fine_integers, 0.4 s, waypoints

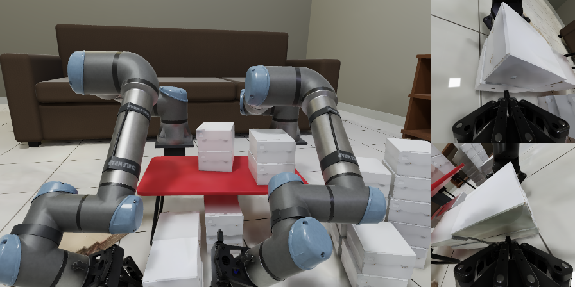R 669 -299 54, -29 74 -61, 87 -6 -50, 0. L 681 -160 55, -45 -51 -73, -87 5 50, 1. Camera 1203 -216 569, -95 12 -28, 12 99 1
66883,-29909,5367,-17986,-13317,-2820,19,68118,-16016,5524,17704,-16046,152,59

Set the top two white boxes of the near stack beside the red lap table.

63846,-29626,5318,-17970,-13331,-2843,3,65073,-16211,5711,17651,-16075,206,42
